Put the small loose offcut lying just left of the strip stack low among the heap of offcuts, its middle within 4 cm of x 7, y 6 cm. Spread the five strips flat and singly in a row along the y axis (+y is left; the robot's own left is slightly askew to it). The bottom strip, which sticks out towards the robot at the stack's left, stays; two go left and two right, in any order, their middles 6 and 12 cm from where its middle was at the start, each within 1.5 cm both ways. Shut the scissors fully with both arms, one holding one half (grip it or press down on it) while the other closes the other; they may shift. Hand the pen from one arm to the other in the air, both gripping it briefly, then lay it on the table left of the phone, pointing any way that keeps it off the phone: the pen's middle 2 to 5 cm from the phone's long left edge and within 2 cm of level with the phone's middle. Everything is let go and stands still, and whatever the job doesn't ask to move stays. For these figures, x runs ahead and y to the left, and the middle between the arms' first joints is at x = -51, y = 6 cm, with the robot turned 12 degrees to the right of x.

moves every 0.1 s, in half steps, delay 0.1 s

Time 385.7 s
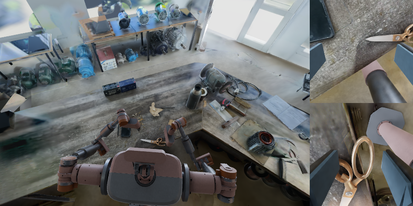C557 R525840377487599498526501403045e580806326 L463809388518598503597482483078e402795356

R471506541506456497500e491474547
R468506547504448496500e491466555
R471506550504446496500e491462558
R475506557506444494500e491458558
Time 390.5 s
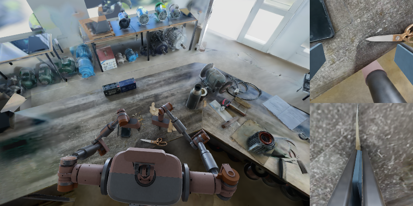C557 R515844408500600499596499473000e574784353 L463809388518598503597482483078e402795356

R500500500
R500500500
R500494500
R500494500
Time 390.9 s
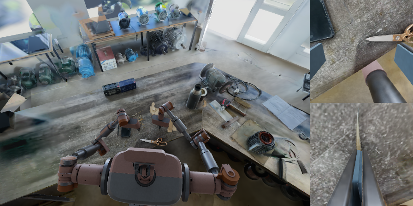C557 R515843408500600499596499473000e574784353 L463809388518598503597482483078e402795356

hold
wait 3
R497504500500498500524
R496510501500498500524
R496512499500498500512
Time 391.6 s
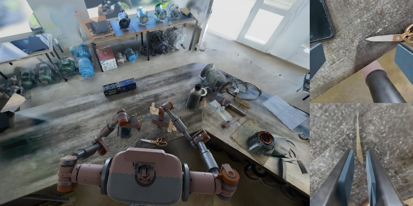C557 R515844408500600499596500473024e574784354 L463809388518598503597482483078e402795356

R497512500
R499514499
R500514500
R499514499
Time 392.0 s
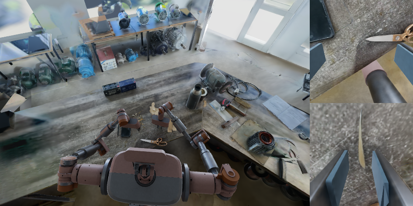C557 R515846409500600500596500474024e573784353 L463809388518598503597482483078e402795356

R500514500
R500512500
R500510500
R499510499
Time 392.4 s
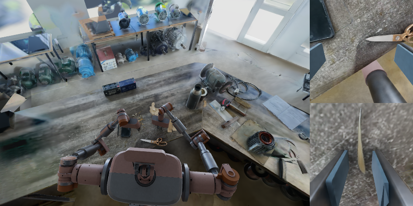C557 R515848409500600500596500473024e573784353 L463809388518598503597482483078e402795356

R499510499
R500510500
R500500500
R500500500
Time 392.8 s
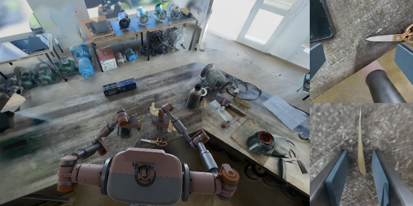C557 R514849409500600500596500474024e573785352 L463809388518598503597482483078e402795356

R501502499
R501498499
R501498499
R500498500
R500500500500500500482
R500502500500500500482
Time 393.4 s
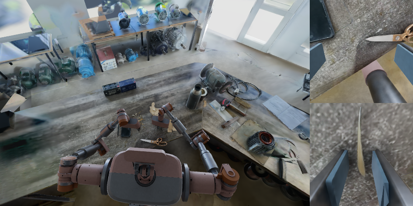C557 R515849409500600500596500474011e573785352 L463809388518598503597482483078e402795356

hold
hold
hold
hold
hold
hold
hold
R500502500
R500500500
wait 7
R500486500
R500470500
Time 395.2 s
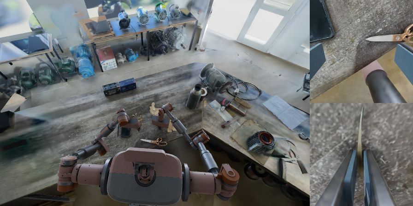C557 R515849408500600500597500474007e573785353 L463809388518598503597482483078e402795356

R499460501
R500460503
R500476503
R499490501
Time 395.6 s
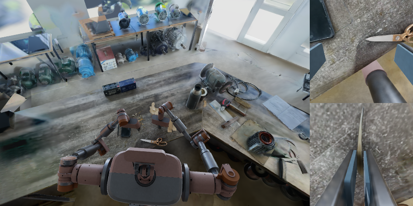C557 R515842408500600500597500474007e574783354 L463809388518598503597482483078e402795356

hold
hold
R482498507503506506500
R465498516504512510500
R447498523509516514500
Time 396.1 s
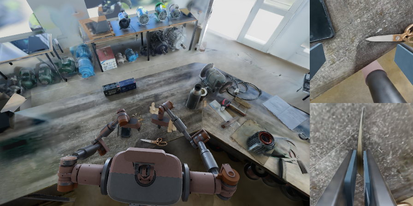C557 R512842410497600501595503470007e572783354 L463809388518598503597482483078e402795356

R434496528509518517500
R444496523507514515500
R445496522509516514500
R438496526510520515500
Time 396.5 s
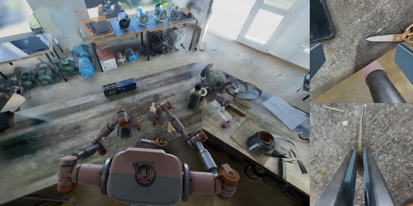C557 R500841416487599509589516458007e568782353 L463809388518598503597482483078e402795356

R442496522506516514500
R444496523506516514500
R437496528509518517500
R442496522509516514500
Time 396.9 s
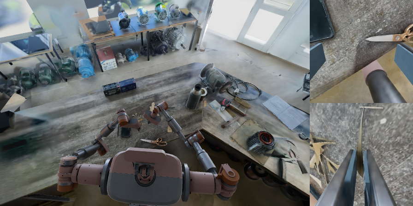C557 R487840421477596517581528448007e563782352 L463809388518598503597482483078e402795356

R442496522509516514500
R437496525509518517500
R448496522509516514500
R468518516507508507500
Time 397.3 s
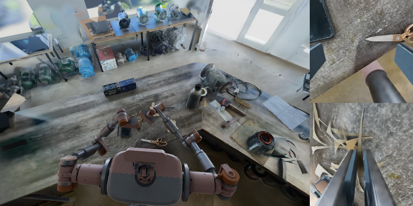C557 R476840425470592526569540440007e560780352 L463809388518598503597482483078e402795356

R478540512504504504500
R492538506
R503526503
R501512501500500500510
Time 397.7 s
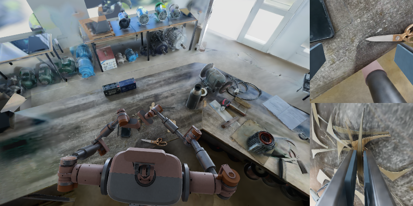C557 R473846427469591528567542439007e561777355 L463809388518598503597482483078e402795356

R500504500500500500510
hold
hold
hold
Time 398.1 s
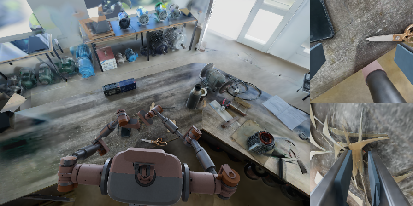C557 R473847427469591528567542439016e561777355 L463809388518598503597482483078e402795356

hold
R500478500
R500460500
R499446501500500500536
R500440503500500500536e496496501
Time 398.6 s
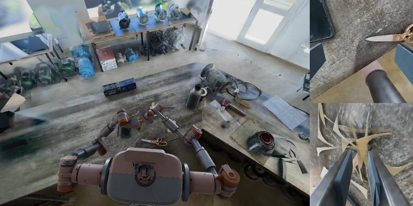C557 R473840427469591528568542439035e562776356 L463809388518598503597482483078e402795356

R500462503501500501518e493502496
R497482503
hold
hold
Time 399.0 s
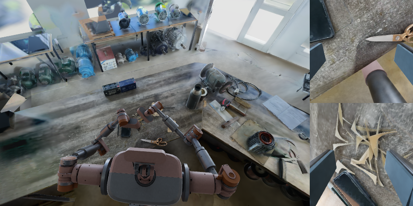C557 R473834427468590529567543440052e561776356 L463809388518598503597482483078e402795356

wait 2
R510502501499498496500e499498501
R535510507498492487500e503496506
R568518513500486477500e511494508
R598524517497480469500e517492511
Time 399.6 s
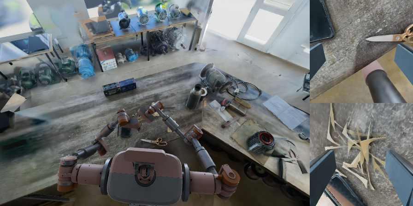C557 R480837428474593526574536444052e563775357 L463809388518598503597482483078e402795356

R623524517494474463500e521490515
R639520512490472462500e524488515
R647514507485472461500e526486517
R648508500481472462500e526484517
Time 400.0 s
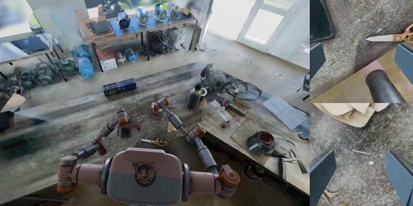C557 R508842430497599516592509461052e567773360 L463809388518598503597482483078e402795356

R640500494477472466500e523484517
R623494489477476472500e520484514
R603490486479480479500e517488511
R576490488481484485500e514490508
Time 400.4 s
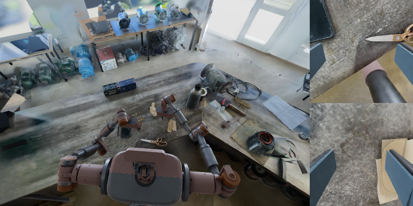C557 R533841427517599501597484481052e571771362 L463809388518598503597482483078e402795356

R544492492489492492500e507492507
R518496498e503496503
R506500500
R500500500
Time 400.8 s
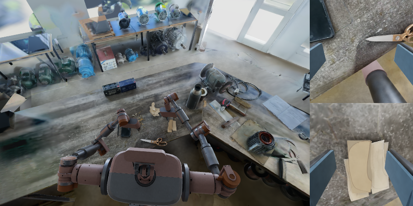C557 R539840427520598497597479485052e573770363 L463809388518598503597482483078e402795356

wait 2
R501504501500500500494
R503510503500498500494
R503510503
R501512504
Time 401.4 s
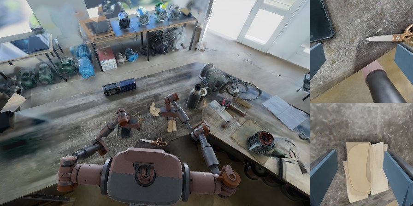C557 R540841427520598497597480486048e573770363 L463809388518598503597482483078e402795356

R501514504500496500500
R503512503
R501512501
R501514501
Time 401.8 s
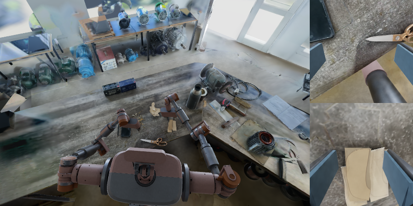C557 R540844428520598497597480488048e572770363 L463809388518598503597482483078e402795356

R501512501e489510492
R500512500e487510490
R494514497
R497510497
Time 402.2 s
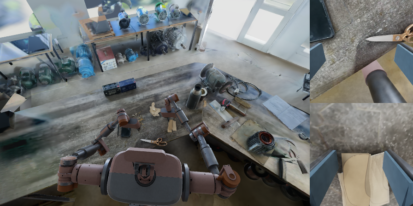C557 R541846428521598497597479488048e571771362 L463809388518598503597482483078e402795356

R499508499
R500508500
R500510500
R500512500
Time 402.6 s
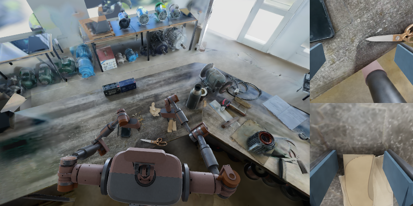C557 R541847428520598497597479488047e570771361 L463809388518598503597482483078e402795356

R500500500
R500500500
R499502499
R500498500
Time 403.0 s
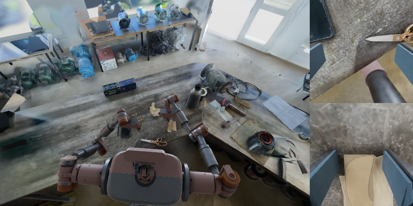C557 R540847428521598498597479488047e570772361 L463809388518598503597482483078e402795356

R501498499
hold
R500500500500500500481
R500500500500500500481
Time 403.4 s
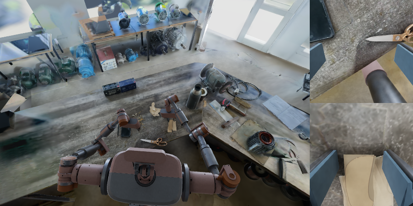C557 R541847428520598498597480488033e571772361 L463809388518598503597482483078e402795356

R500500500500500500493
hold
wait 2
R500478500500500500506
R500456500
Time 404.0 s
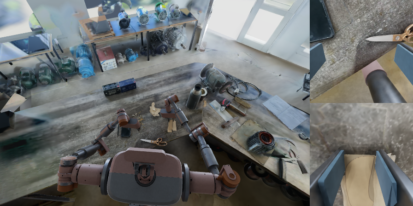C557 R541847427521598497597479488032e571772361 L463809388518598503597482483078e402795356

R499468501
R500490503
hold
hold
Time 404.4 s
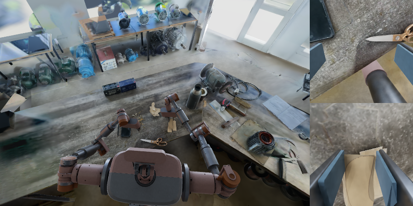C557 R541843428521598498597479488032e572772361 L463809388518598503597482483078e402795356

hold
R476502490500498508500
R454502481500496514500
R440504472502494518500
R435506470502492521500
R437506470502492521500
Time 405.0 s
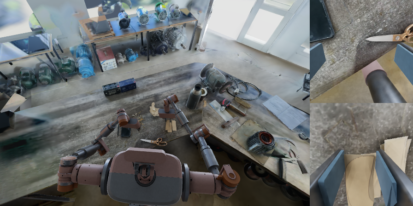C557 R530843423509600499599491492032e573776359 L463809388518598503597482483078e402795356

R452516478502494516500
R467528485502496510500
R483522492
R493516496
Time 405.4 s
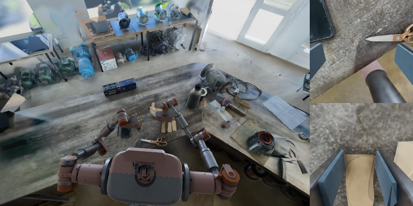C557 R523847420501600500600499495032e573780356 L463809388518598503597482483078e402795356

R499514499
R500508500500500500514
R500504500500500500508
hold
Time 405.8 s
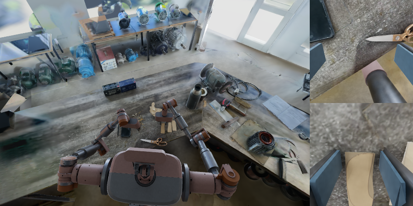C557 R522848420500600500600500495042e573781355 L463809388518598503597482483078e402795356

hold
hold
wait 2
R500482500
R500462500
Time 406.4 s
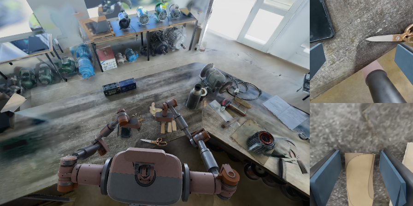C557 R522848419501600500600499495040e573781356 L463809388518598503597482483078e402795356

R500466500500500500514
R500474503500500500514
R500488500
R500496500
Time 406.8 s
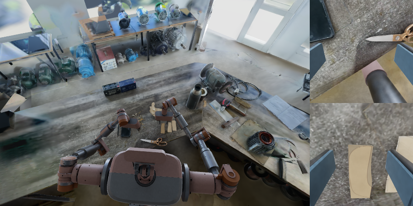C557 R522843419501600500600499495054e573780356 L463809388518598503597482483078e402795356

hold
hold
R508500497499500504500e514508497
R532504487499496510500e547528487
R563506472499492516500e583550469
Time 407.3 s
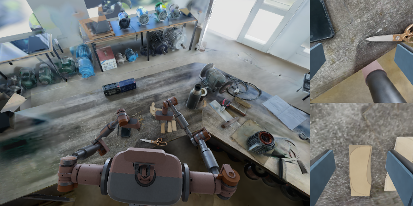C557 R526842418496600500600504498054e581784353 L463809388518598503597482483078e402795356

R590510456499490518500e607562453
R600506449500490517500e614560443
R594502449502492513500e600548444
R565500462502494507500e566530458
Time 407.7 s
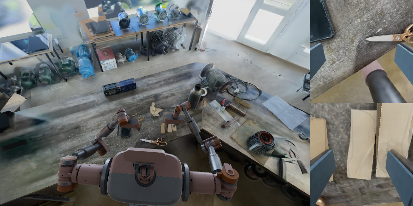C557 R542843409486599499599514505054e595791347 L463809388518598503597482483078e402795356

R528502483e529512481
R506502497
hold
hold
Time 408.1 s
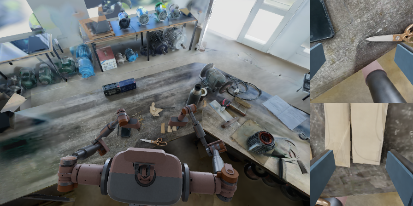C557 R545843407485599499599515506054e601794343 L463809388518598503597482483078e402795356

hold
R504504501500500500494
R507508501500500500494
R507508501
R506512500
R503514500
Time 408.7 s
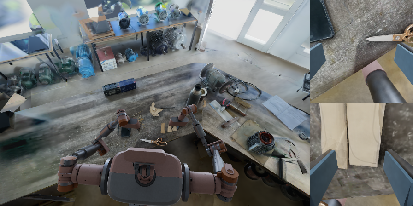C557 R546844407484599499599516506050e602794343 L463809388518598503597482483078e402795356

R500512500
R500510500
R500512500
R500512500
